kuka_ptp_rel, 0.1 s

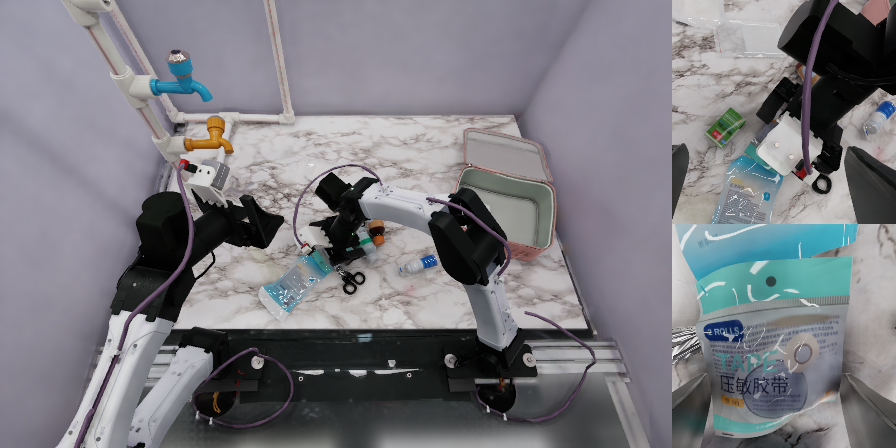R joints 45 125 91 -48 -23 -72, 274 33 17, -21 38 -90, 88 48 0, 74. L joints -12 38 45 -24 21 -16, 237 188 274, 79 -54 -29, -42 -83 37, 89. Camera -110 44 852, 49 -1 -87, -1 -100 0

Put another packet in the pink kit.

R: PTP_REL {A1 -0.06, A2 -0.65, A3 0.14, A4 -0.27, A5 -0.34, A6 0.49}
R: GRIP(47.4)
